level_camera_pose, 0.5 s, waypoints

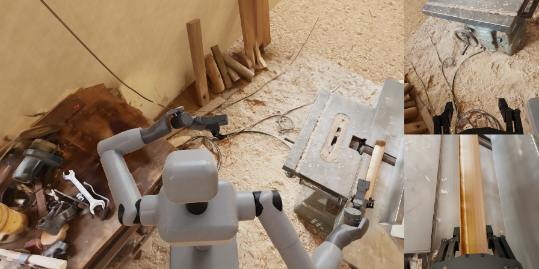R 758 1139 295, 69 54 48, 73 -51 -46, 39. L 85 956 584, 74 63 23, 4 30 -95, 72. Camera 1183, -2 87 50, 100 2 0
R689785324569554548573449454039 L521739396574563523504530405072

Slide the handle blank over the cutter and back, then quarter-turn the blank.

R689786324584538539551421468000
